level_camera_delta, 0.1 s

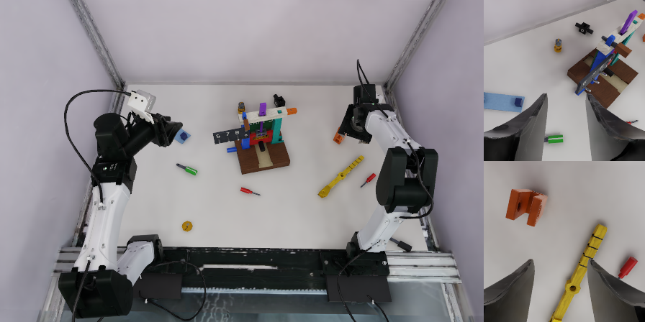R 377 873 591, 25 86 45, 90 -4 -43, 52. L -198 671 507, 56 14 82, 83 -11 -55, 35. Camera 990, -1 87 49, 100 1 0

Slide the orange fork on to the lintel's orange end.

R499492525515524491500 L500500500500500500499
